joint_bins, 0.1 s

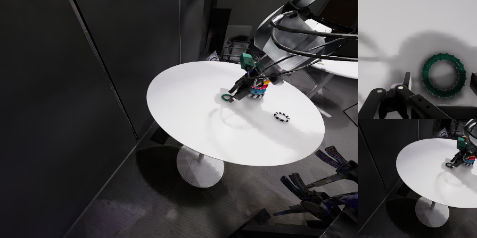R joints 4 44 -2 -106 69 158 75, 679 45 18, 34 35 -87, 71 -70 0, 82. Camera 348 501 364, 62 -30 -73, -43 -90 1

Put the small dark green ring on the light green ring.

128 128 128 128 128 128 128 236
